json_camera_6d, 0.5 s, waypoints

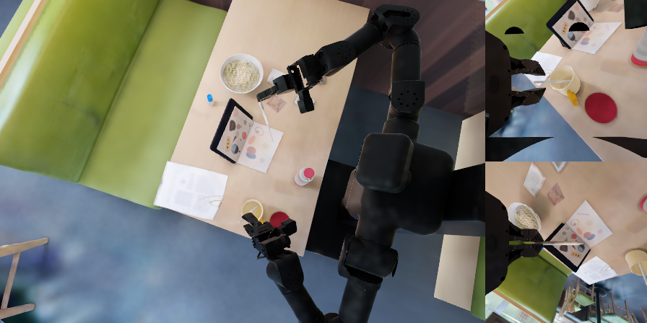R 71 -255 1112, -57 15 80, -75 30 -59, 5. L 16 245 1128, -43 -14 89, 17 96 23, 35. Camera 1290, 0 -22 -98
{"right": {"position": [0.071, -0.255, 1.112], "rotation": [0.329, 0.943, 0.058, -0.750, 0.298, -0.591], "gripper": 0.005}, "left": {"position": [0.016, 0.245, 1.128], "rotation": [0.885, -0.253, 0.390, 0.170, 0.957, 0.234], "gripper": 0.035}}

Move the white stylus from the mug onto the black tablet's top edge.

{"right": {"position": [0.071, -0.255, 1.112], "rotation": [0.328, 0.943, 0.057, -0.750, 0.296, -0.591], "gripper": 0.000}, "left": {"position": [0.006, 0.243, 1.148], "rotation": [0.885, -0.253, 0.391, 0.170, 0.957, 0.234], "gripper": 0.024}}
